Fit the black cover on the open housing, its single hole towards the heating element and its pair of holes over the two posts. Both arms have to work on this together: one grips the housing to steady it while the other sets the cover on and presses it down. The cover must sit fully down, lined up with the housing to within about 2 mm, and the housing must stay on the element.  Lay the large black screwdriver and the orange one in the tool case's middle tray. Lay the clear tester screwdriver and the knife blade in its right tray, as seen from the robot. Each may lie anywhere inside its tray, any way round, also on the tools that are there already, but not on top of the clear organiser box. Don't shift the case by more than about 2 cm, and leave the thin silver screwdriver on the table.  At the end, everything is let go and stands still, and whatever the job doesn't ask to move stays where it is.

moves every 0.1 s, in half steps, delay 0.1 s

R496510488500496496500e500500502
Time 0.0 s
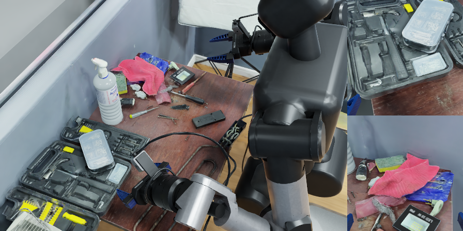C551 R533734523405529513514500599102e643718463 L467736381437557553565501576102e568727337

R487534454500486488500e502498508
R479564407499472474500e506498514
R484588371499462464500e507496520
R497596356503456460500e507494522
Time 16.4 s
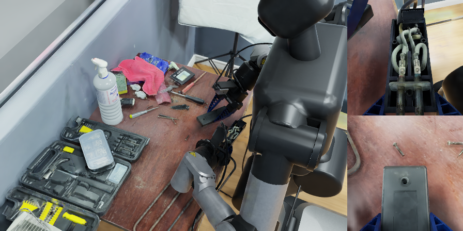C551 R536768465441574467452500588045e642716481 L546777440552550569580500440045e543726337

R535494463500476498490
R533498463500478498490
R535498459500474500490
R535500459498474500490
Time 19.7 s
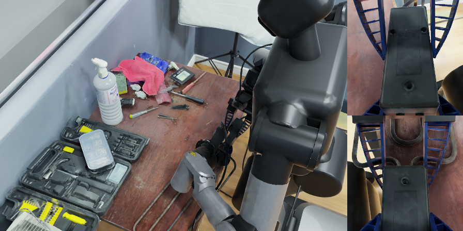C551 R552771448460574446420500560045e645710492 L546777440552550569580500440045e543726337

R500508498
R500506498
R502504498
R502504498
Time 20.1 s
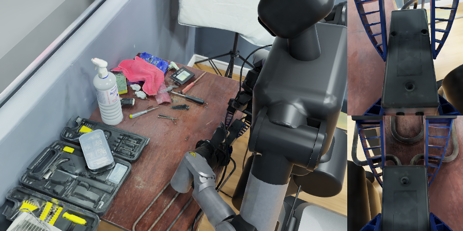C551 R552772448460574446420500560045e645710492 L546777440552550569580500440045e543726337

R502504498
R500504498
R500504498
R502504498
R500500500
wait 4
R500500500500500500516
R500500500500500500516
R500500500500500500512
hold
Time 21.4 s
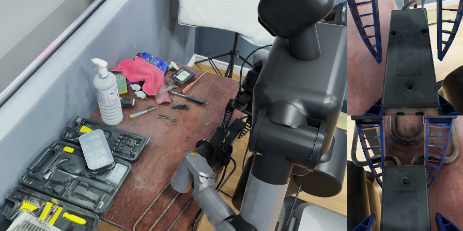C551 R552772448460574446420500560059e645710492 L546777440552550569580500440045e543726337

hold
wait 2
R500488500
R500476500
R495454520500500500493
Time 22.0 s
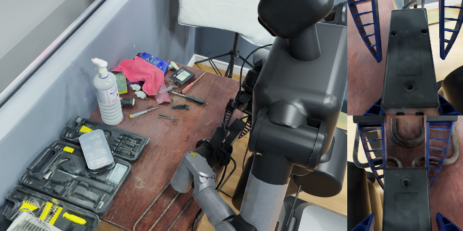C551 R552771448460574446420501560060e645709493 L547777440552550569580500440045e543726337

R493436536500500500493
R486436562504500502485
R486444576504500502488
R483452586504500502483
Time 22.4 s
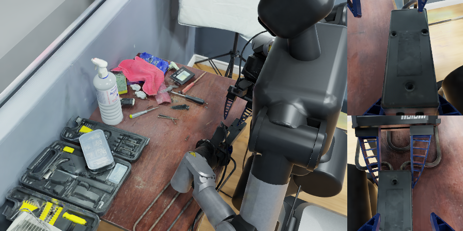C551 R551759455461574445420502560046e643706500 L547777440552550569580500440045e543726337

R483454586502500502488e488448566
R488472556502502500494e493462544
R495494526
hold
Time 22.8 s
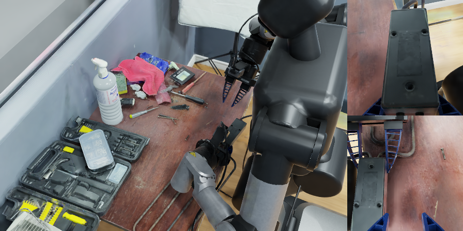C551 R549751468460574446420501560032e642699510 L547777440552550569580500440045e543726337

hold
hold
R498504504e498500502
R496512514500498498500e492500508
R493522526500496496500e484500513
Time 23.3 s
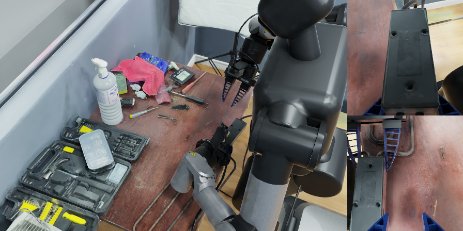C551 R548752468460574446420501560032e641699510 L547777440552550569580500440045e543726337

R491534540500496494500e475500519
R486542552500498492500e469498525
R484548566500498492500e463496529
R482548577502498492500e457494533
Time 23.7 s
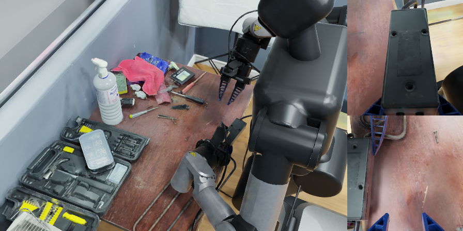C551 R547758475464575445419504558032e637699514 L547777440552550569580500440045e543726337

R479548589502502492500e453490533
R477542599502502492500e451488534
R476538609504504494500e449484534
R476530615506506496500e449480532
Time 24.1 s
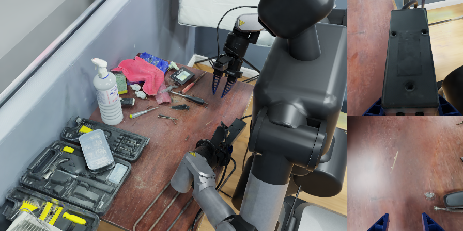C551 R543767493469578445419507558032e628697520 L547777440552550569580500440045e543726337

R478522617508508496500e453478529
R478510619508510498500e453476527
R480502615508510500500e457476523
R484496610508510500500e463476519
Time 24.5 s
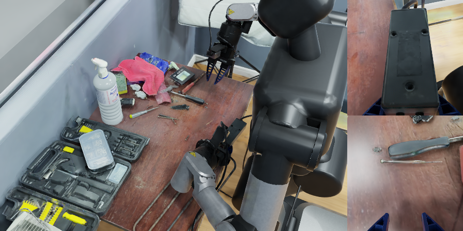C551 R538772519467581451422505562032e617692526 L547777440552550569580500440045e543726337

R489492596508510502500e469478517
R491488580508510502500e478480513
R494490560506508502500e484484509
R495492536e490492506
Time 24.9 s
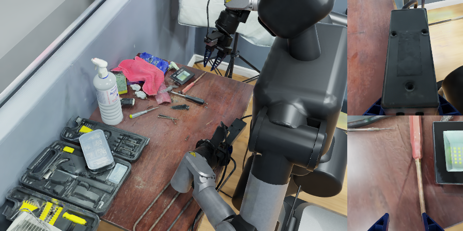C551 R536770537463583458426501568032e612688529 L547777440552550569580500440045e543726337

R499498516e496496502
hold
hold
hold
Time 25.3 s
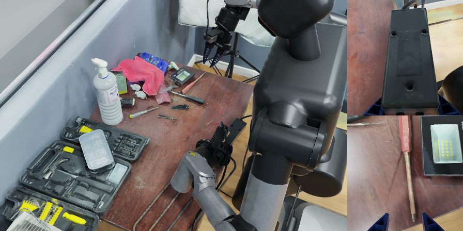C551 R535769540462583459427500568032e610687530 L547777440552550569580500440045e543726337

hold
L500500500500500500517
L500500500500500500517
L500500500500500500513
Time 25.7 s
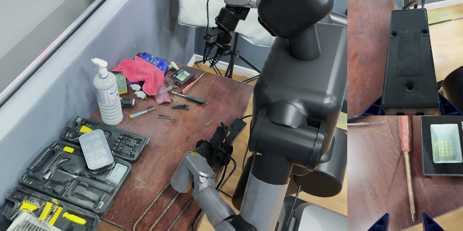C551 R535769540462583459427500568032e610687530 L547777440552550569580500440054e543726337

hold
hold
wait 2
L492488490
L487474482
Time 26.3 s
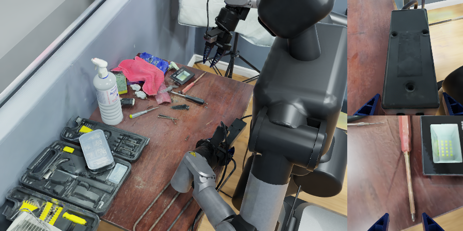C551 R535769540462583459427500568032e610687530 L546776440552550569580500440061e543726336

L481460471
L479452467
L467458477496488490500
L458468487495476480500
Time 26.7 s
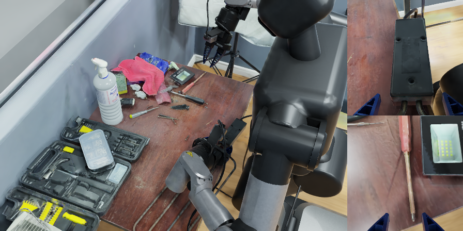C551 R535769540462583459427500568032e610687530 L542768436552549570581499441061e541723332

L454472491497472476500
L452472492497472474500
L452474492497472474495
L452474490497472476495
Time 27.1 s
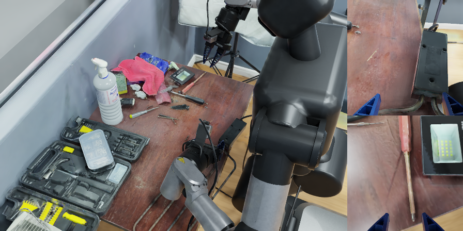C551 R535769540462583459427500568032e610687530 L533761434546542578589482458061e542721329

L452474490495470474495
L452474490495470474500
L454472493497472476500
L454472491497472476500
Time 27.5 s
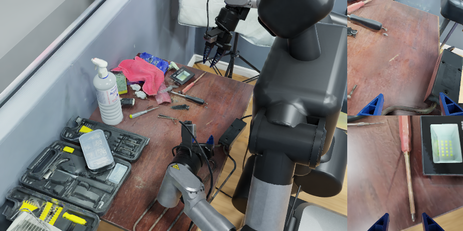C551 R535769540462583459427500568032e610687530 L524755433536536586591464478055e544720327

L454472491497472476500
L454472491497472476500
L454470493497472476494
L454470493497472476494
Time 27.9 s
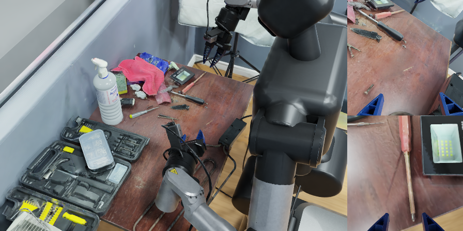C551 R535769540462583459427500568032e610687530 L514749432524533591585447497054e545718324

L454472491497472476495
L454472491497472474500
L454472491497472474500
L454472493497472476500e491478480
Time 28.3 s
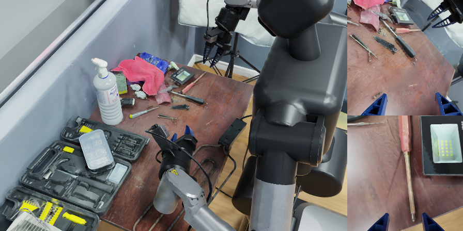C551 R535769540462583459427500568032e610687530 L505743431511532594572432515048e546716321

L454474491495472478500e489476478
L458474491495474478500
L456472493497474478494
L454472493497474476494
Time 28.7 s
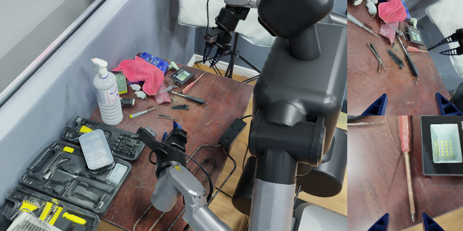C551 R535769540462583459427500568032e610687530 L497738430499533594556422528048e544713318

L454472493495474476495
L454470493495472478500
L454468493497472480500
L454468493497474478500
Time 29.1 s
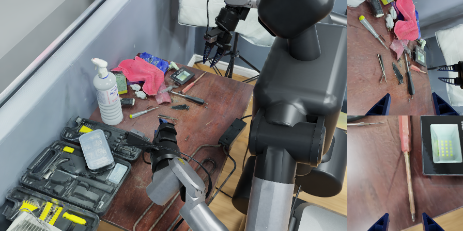C551 R535769540462583459427500568032e610687530 L486732428485538591529413541041e540708315

L454470493497474478500
L454470495495474480500
L474482497496486490500
L492490500e496506506
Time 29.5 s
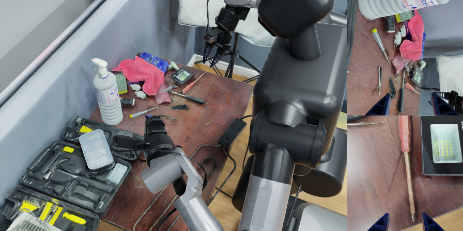C551 R535769540462583459427500568032e610687530 L477726427475543587507411546041e535705315

Le502508504
hold
hold
hold
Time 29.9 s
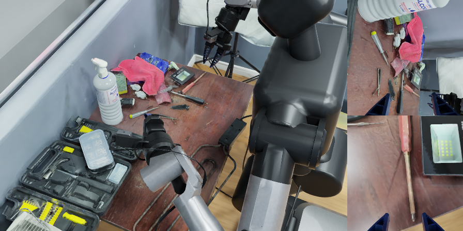C551 R535769540462583459427500568032e610688530 L477726427474543586507411546041e534706315

R484518487506496506490
R471532477510492510490
R475540469508490508494
R487526480504494504500
R490522486502496502495
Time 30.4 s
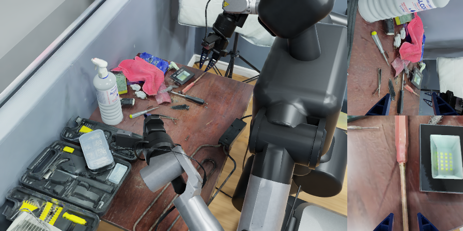C551 R531774537458582462425493565023e610690529 L477726427474543586507412546041e534706315

R490524488504496502500
R490524488
R492516490502496502500
R494514494
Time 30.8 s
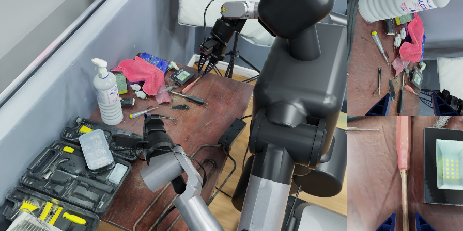C551 R528777534458582462424490564018e609693528 L477726427474543586507412546041e534706315

R498514498
R500514498
R498514498
R498514496
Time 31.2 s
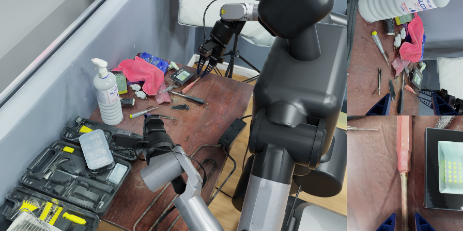C551 R527780534457582462423489563018e608694527 L477726427474543586507412546041e534706315

R498514496
R500512498
R500506498502500498481
R502504500502500498481
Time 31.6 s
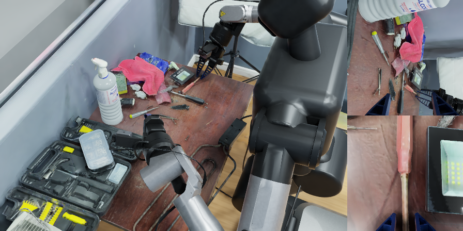C551 R527782533457582462423489563012e607695526 L477726427474543586507412546041e534706315

R502502500500498500493
R504502502500500500495
R502502498500500500495
R500502498500500500495
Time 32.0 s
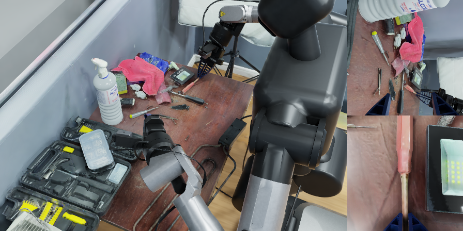C551 R527782533458582462423489563006e607695527 L477726427474543586507412546041e534706315

hold
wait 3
R500474498
R500446496
R485430466492510498495
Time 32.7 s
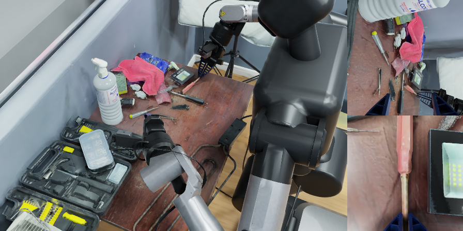C551 R527779532458582462423490563006e608694527 L477726427474543586507412546041e534706315

R470434427482520493495
R469450415482518495495
R474466427486514496495
R478478433488514496495
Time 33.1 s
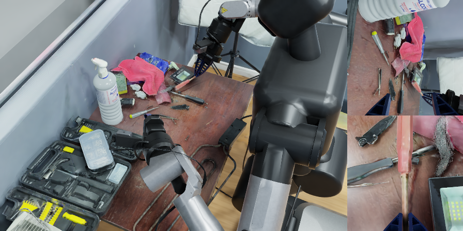C551 R522768522456580459431499572006e612689529 L477726427474543586507412546041e534706315

R483484457492508498495
R485482456492508498495
R480478445488514496495
R476472433486514496495
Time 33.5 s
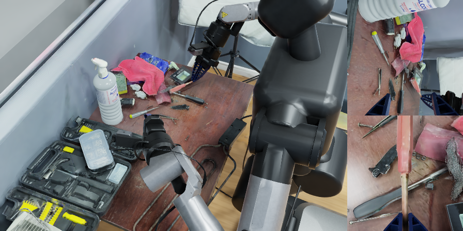C551 R518764510455578457439508579006e612689529 L477726427474543586507412546041e534706315

R483482455492508498495
R481482453492508498495
R478478443488514496495
R474472429486514498495
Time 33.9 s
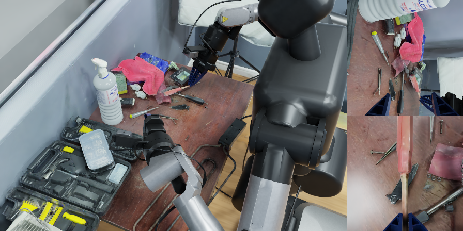C551 R515760499453577456448516584006e611689529 L477726427474543586507412546041e534706315

R483482453490508500495
R484482451490508498495
R478478443486514496495
R472470427486514498495
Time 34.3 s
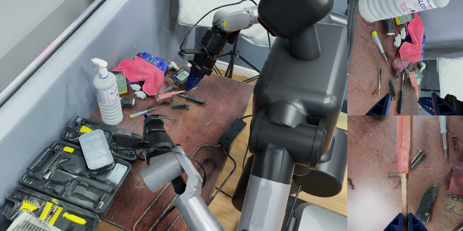C551 R511757489451574454457525587006e609691529 L477726427474543586507412546041e534706315

R481480453492510498495
R484480449490508498495
R478478443488514496495
R476472429486514498495
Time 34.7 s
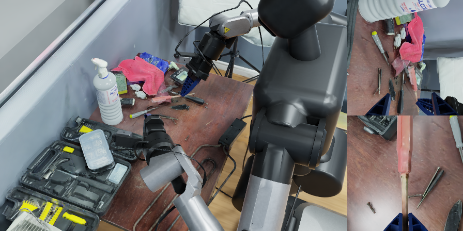C551 R507753479449572454467533588006e606693528 L477726427474543586507412546041e534706315

R484480451490508500495
R486480452490508498495
R478478443488514496495
R474470427484514497495
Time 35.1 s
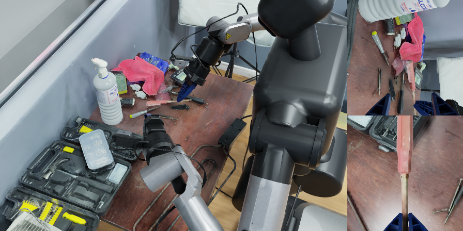C551 R503749468446570453476541588006e602697526 L477726427474543586507412546041e534706315

R486480450490508498495
R486480452490508498495
R478478443488512496495
R476472427486514496495
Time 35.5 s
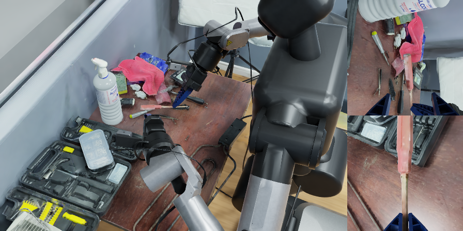C551 R499745458444568453486549586006e596702522 L477726427474543586507412546041e534706315

R484478449490508498495
R486474450490508500495
R480470447486514496495
R480462433484514497495
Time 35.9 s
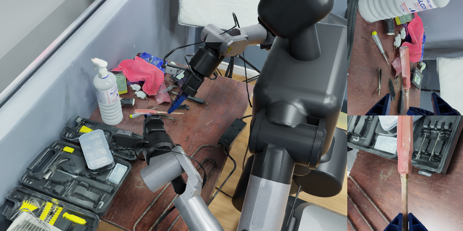C551 R495741447441565453496556583006e590708516 L477726427474543586507412546041e534706315

R485472456490510498495e476536451
R484458439486512496495e462544431
R468438423480524493495
R478448439484514499495
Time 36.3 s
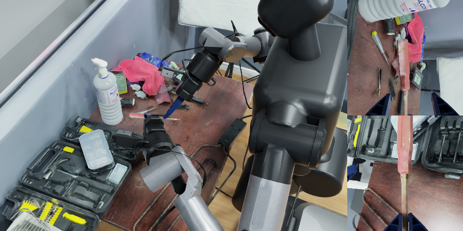C551 R492736438439564454506562578006e584714507 L477726427474543586507412546041e534706315

R495478474e489510476
Re502508490
hold
hold
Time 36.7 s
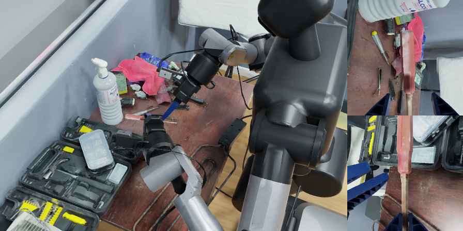C551 R489730431437562453511567573006e579717499 L477726427474543586507412546041e534706316

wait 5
L498504506500500498494
L496508512500500498494
L494508514
L496506514e501528524
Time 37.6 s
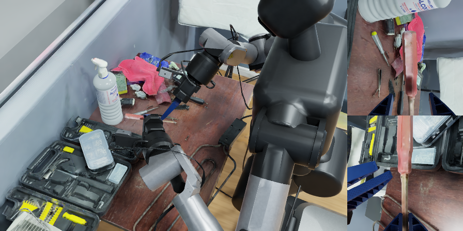C551 R489730431436561453511567573006e579717499 L476726428474543586506412546036e534707316

L496506514e505534528
L494502512
L494502510
L496504510
